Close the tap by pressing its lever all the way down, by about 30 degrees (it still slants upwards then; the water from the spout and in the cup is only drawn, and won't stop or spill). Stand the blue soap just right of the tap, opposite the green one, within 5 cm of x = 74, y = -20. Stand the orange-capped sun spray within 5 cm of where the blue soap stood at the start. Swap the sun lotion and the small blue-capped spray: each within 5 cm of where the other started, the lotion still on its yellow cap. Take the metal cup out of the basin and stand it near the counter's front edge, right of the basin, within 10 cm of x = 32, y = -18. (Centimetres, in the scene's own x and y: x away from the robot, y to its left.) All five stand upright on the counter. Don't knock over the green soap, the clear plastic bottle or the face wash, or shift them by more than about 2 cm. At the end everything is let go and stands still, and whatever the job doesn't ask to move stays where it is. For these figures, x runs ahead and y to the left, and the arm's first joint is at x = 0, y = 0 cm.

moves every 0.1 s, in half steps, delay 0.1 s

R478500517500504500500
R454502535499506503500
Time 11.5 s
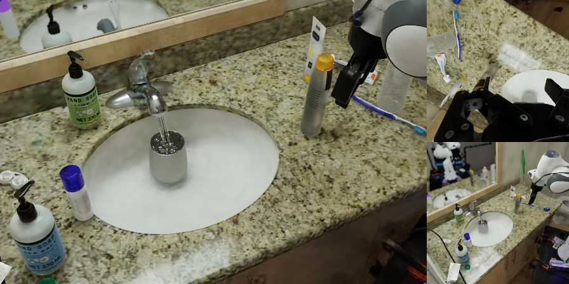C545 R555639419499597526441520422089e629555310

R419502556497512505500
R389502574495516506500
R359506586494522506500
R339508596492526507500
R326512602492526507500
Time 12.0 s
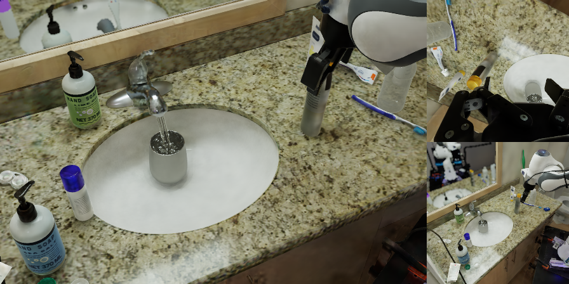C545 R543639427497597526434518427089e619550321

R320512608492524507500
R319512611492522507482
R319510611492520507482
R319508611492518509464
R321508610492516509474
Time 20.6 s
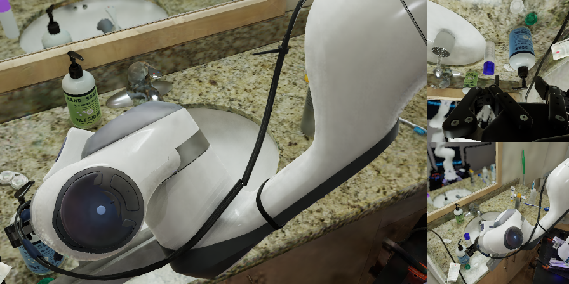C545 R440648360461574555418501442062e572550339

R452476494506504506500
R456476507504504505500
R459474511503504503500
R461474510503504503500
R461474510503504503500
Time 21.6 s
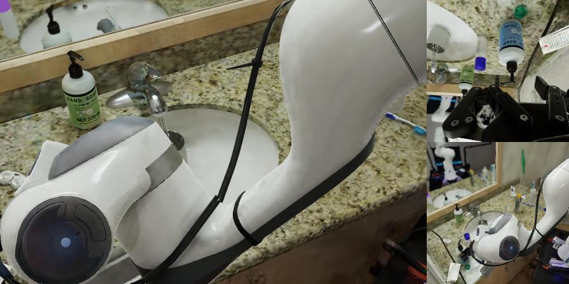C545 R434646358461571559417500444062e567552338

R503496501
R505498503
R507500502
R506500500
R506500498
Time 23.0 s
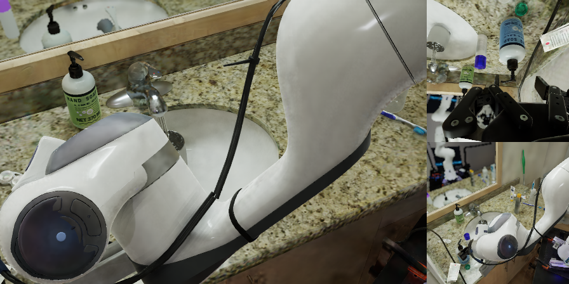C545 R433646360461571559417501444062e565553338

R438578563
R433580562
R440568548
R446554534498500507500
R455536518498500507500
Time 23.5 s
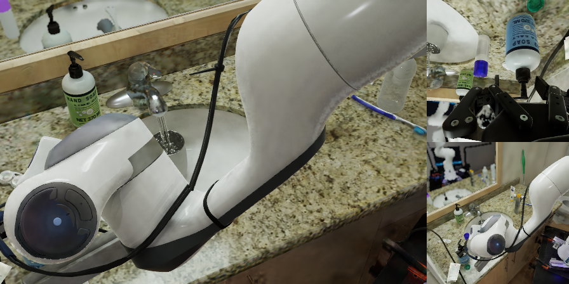C545 R429658371463572559417503444062e558557342

R462524512498500507500
R466514506500500506489
R470510505500500506489
R473508502500500506460
R475508501498500507460
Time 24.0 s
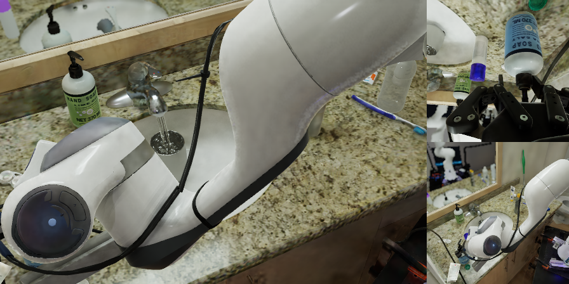C545 R427661373463572559417503444050e554559343

R475506501498500507460
R478508503500500506460
R480508504499500504469
R486508502499500504473
R491500499499500503473
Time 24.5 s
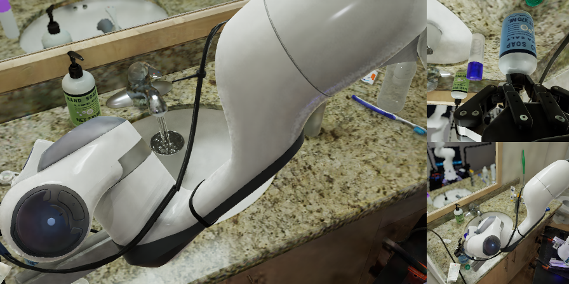C545 R424661374461571559417501444027e553560343

R494490495498500501473
R498472494
R500452494
R502436493
R505424494
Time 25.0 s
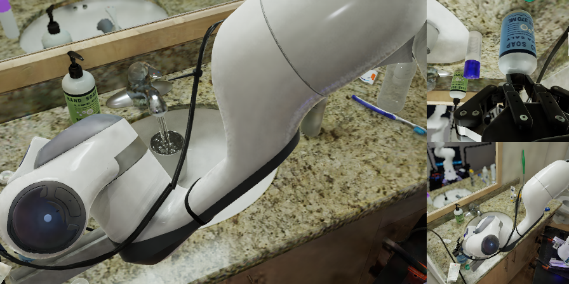C545 R423660374460571558417499444027e553560343

R511432495
R517446495
R522460495
R522470495503500495490
R524472495503500495490
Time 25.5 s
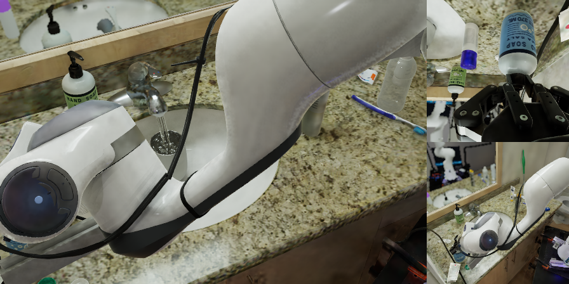C545 R421654374458570558417497444027e554559343

R524472495503500495490
R522474495
R522480495
R518490497
R513500500
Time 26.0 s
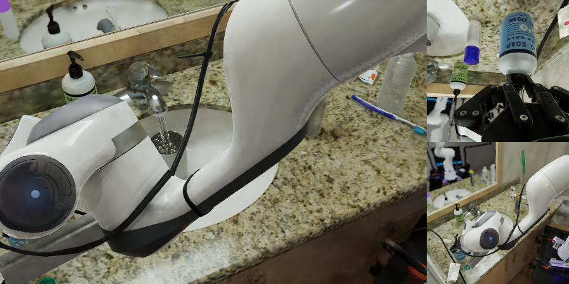C545 R422650374460570558417499443027e556558343

R504504501
R501506502
R496504501
R494502502
R494500502
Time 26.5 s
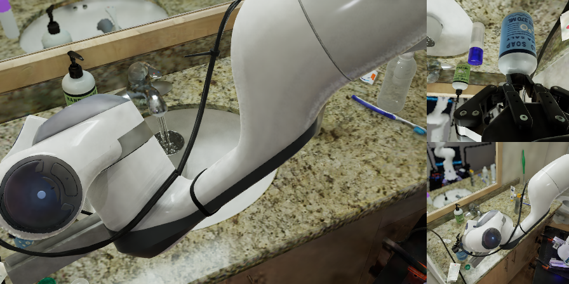C545 R424651373460571558417500444027e558557342

R494500502
R494500502
R494500502
R494500502
R494500502
R523500506500504500490
R554498511500506500490
R595496517500512500490
R631490524500516500490
R661482534501520502490
R678476541501522502490
R676476563501526502490
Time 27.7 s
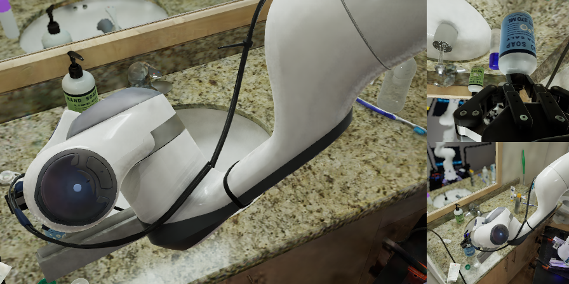C545 R438651378466571561413501450027e566553342

R668476582501530502490
R648478607501532502490
R630482623501534502490
R613486637499534503490
R603488642499534503490
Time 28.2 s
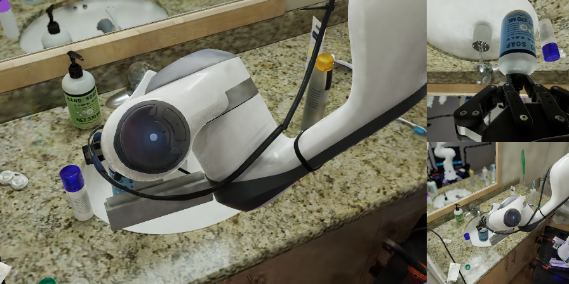C545 R464647397478571567406501467027e582547342

R589492646499534503490
R580494649501532502490
R568496653501528502490
R554496659501526502490
R537500667501524502490
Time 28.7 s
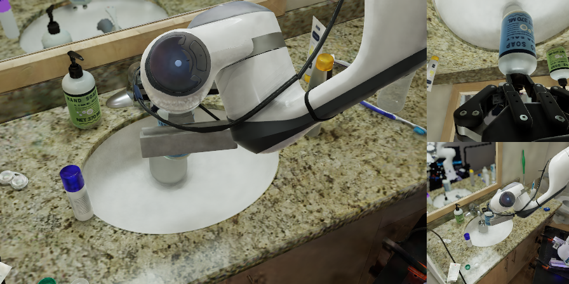C545 R482645427493571570401500489027e585547346

R522506673500522500490
R511516679500520500490
R502522684498518501490
R495528686500516500490
R490530690500516500490
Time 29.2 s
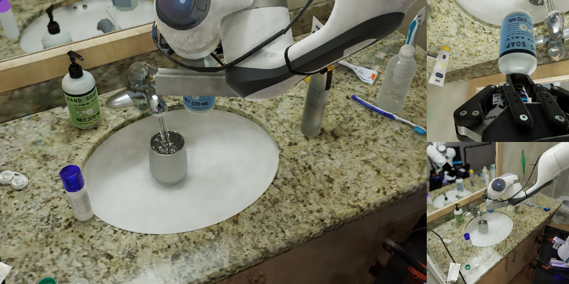C545 R491645459504571570400500506027e578550355

R488534684500514500490
R486538678500514500490
R486544651502510499490
R489550627502508499490
R487554588
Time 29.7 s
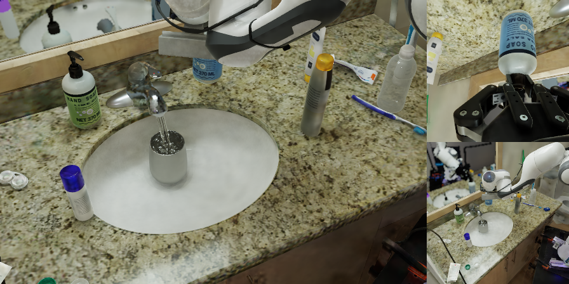C545 R495650489513571569402500518027e566559368

R489554558
R485546534
R487540519
R485530513
R486526510
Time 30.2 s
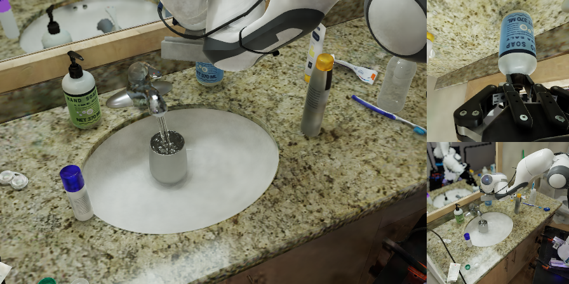C545 R495659496515572568402502519027e560566374

R486516510
R488510510
R488508510
R488508510
R488508510
R488508510
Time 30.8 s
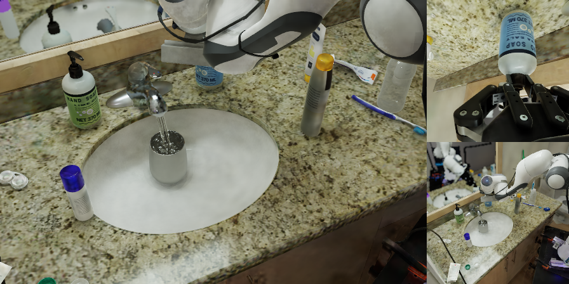C545 R495661497514572568402501519027e559567375

R490508509
R494508506
R495508504
R498506501
R499506498
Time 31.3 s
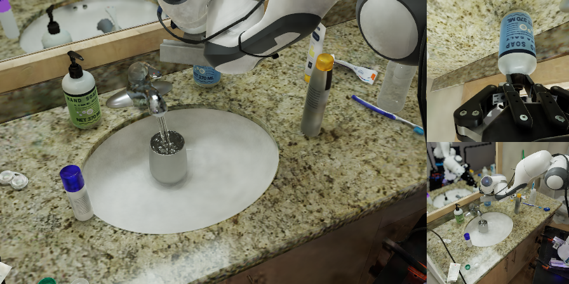C545 R494661498513571569402500519027e559567375

R501506496
R501506496
R501506497
R501506497
R501506497
R501506497
R501506497
R501506497
R501506497500502500531
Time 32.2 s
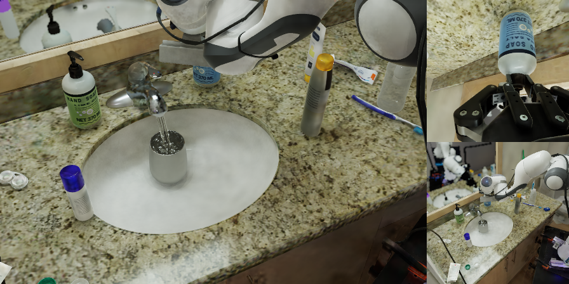C545 R494661498513571570402500518027e558568375

R501506497500502500531
R503506495500502500531
R507498496499500498522
R507480477499500498514
R507460460500500500505
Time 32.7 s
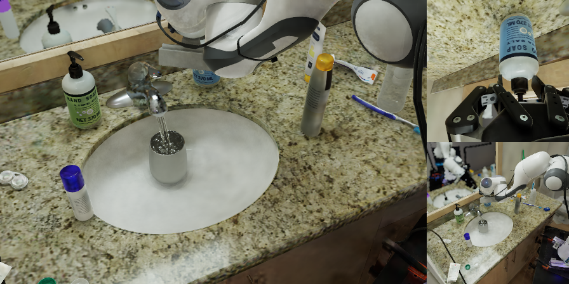C545 R494664498514571569402500519055e558568375

R514430431496498501500
R524404402494496500500
R552382383482488502500
R579374369471482501500
R607386366463474501500
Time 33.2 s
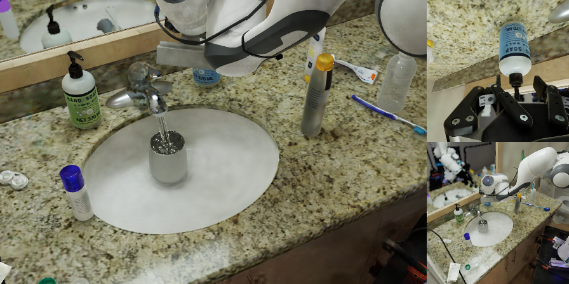C545 R493656488510573567401499516058e564562370

R626398367460470500500
R644422370462464499500
R653440371464460499500
R661460377470456499510
R664470382473454500510
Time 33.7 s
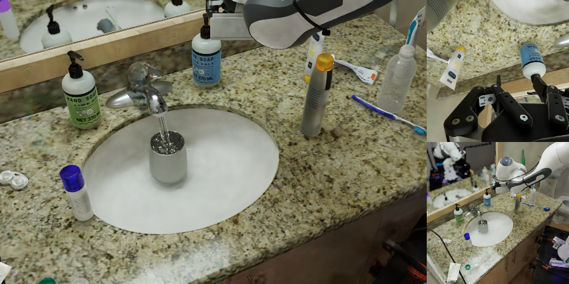C545 R514643471501587550400501500059e587548356

R657476393473454500512
R647478400471454501505
R629476408470454497507
R611474413467456495500
R582474426472462496500
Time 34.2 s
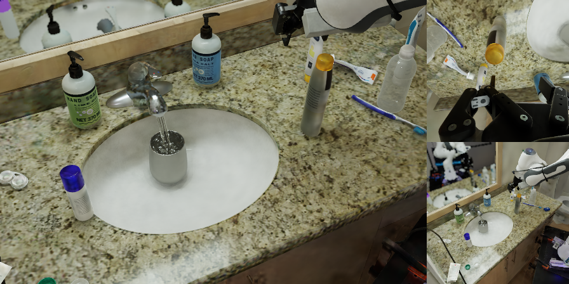C545 R542642458494594532403502477075e607545343

R558476438476466497500
R529480451483474499500
R509484462488482502500
R497486470493486504500
R494486475495490504500
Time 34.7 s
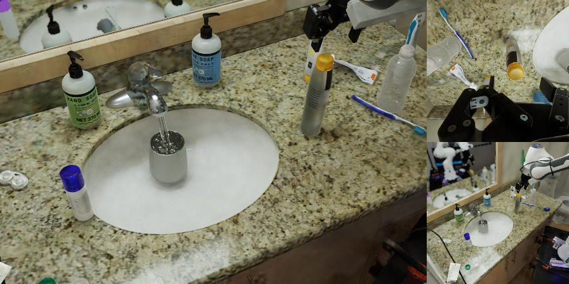C545 R552640452494598521407502464076e615546338

R497484476495490504500
R497484478497492503500
R498484482497494503500
R500488485
R500494492
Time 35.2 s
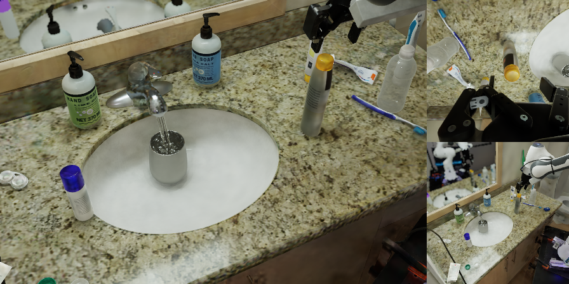C545 R552639450493598519408501461076e616546337

R501500496
hold
R500504500
hold
R499502504
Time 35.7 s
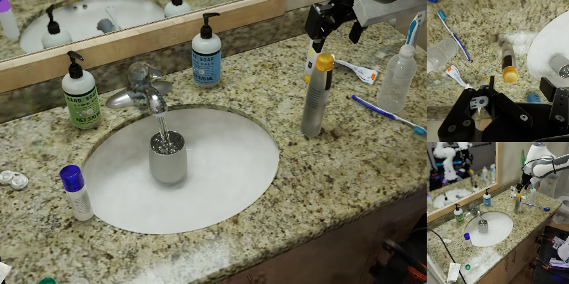C545 R552638449492598519408500460076e617547337

R499500504
R499500504
R499500504
R499500504
R499500504
R498518513
R496536520
R494568529
R492596536
R492608534
R490608530
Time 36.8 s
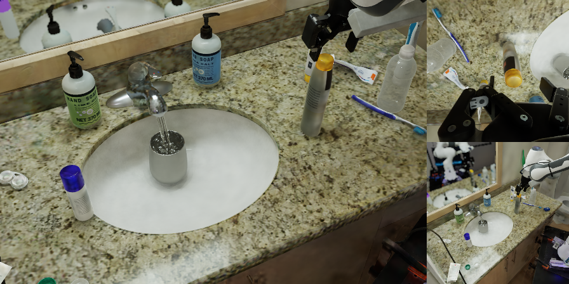C545 R552647452492598518408499461076e614546340

R491588524
R491568519
R494546514
R495530512
R496518508503498501489
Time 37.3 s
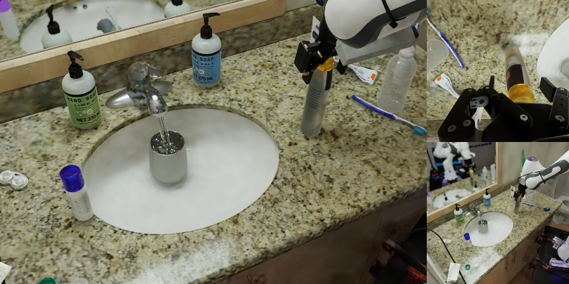C545 R551661455493598518408500461076e605546348

R497512505503498503489
R497508505503498503460
R497506503503498503460
R497504503503498501460
R497504503503496501460
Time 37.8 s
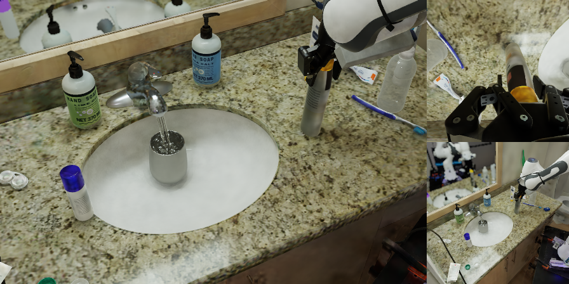C545 R551662455493598518408500461050e604546349

R497504503503498501460
R500506500501498502462
R500496500500498500462
R500488500500498500462
R499468498
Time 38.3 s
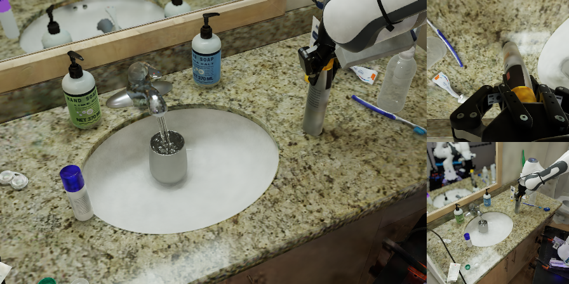C545 R550662456492598519408500460038e604546349

R499450498
R499432498
R501418497
R502428499
R504446499
